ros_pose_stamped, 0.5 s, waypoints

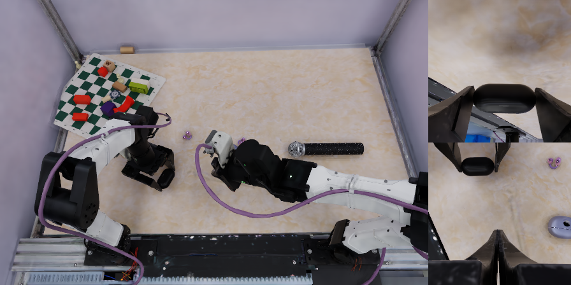R 177 38 164, 39 77 -51, 88 -47 -3, 0. L 209 195 54, -12 -9 -99, 89 -46 -7, 69. Camera -156 10 960, 47 3 -88, 0 -100 -4
right_pose: {position: {x: 0.1771, y: 0.0376, z: 0.1643}, orientation: {x: -0.750, y: -0.438, z: -0.418, w: 0.267}}
right_gripper: {position: 0.0000}
left_pose: {position: {x: 0.2094, y: 0.1948, z: 0.0545}, orientation: {x: 0.850, y: 0.521, z: -0.076, w: 0.005}}
left_gripper: {position: 0.0688}

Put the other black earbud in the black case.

right_pose: {position: {x: 0.1776, y: 0.0372, z: 0.1643}, orientation: {x: -0.750, y: -0.437, z: -0.419, w: 0.265}}
left_pose: {position: {x: 0.2305, y: 0.2063, z: 0.0272}, orientation: {x: 0.841, y: 0.541, z: -0.002, w: -0.002}}
left_gripper: {position: 0.0277}
